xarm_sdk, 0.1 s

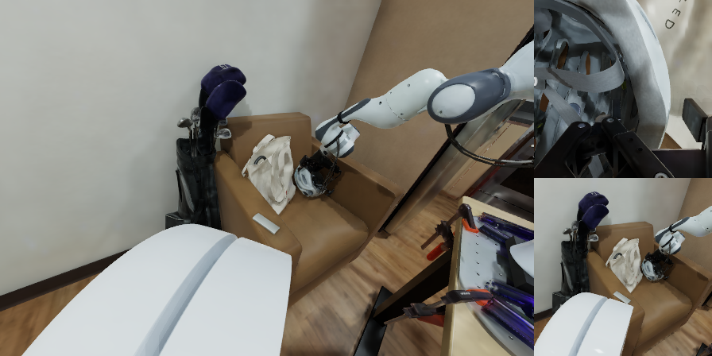R 748 -181 -71, 46 22 -86, 48 75 45, 60. Camera 333 600 472, 53 -61 -59, -70 -71 10
arm.set_servo_cartesian([747.6, -181.2, -71.2, 152.5, 14.1, 140.3])
arm.set_gripper_position(580)

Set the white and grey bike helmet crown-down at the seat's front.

arm.set_servo_cartesian([749.5, -181.2, -73.5, 152.7, 13.5, 140.4])
arm.set_gripper_position(586)
